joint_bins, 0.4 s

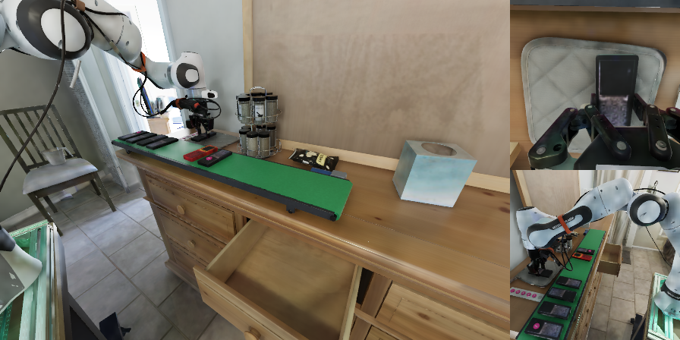R joints 14 44 9 -75 -7 119 10, 699 254 37, 0 1 -100, -25 97 1, 53. Camera 250 -611 335, 59 66 -47, 73 -68 -4

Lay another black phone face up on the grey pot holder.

128 130 128 128 128 130 128 37
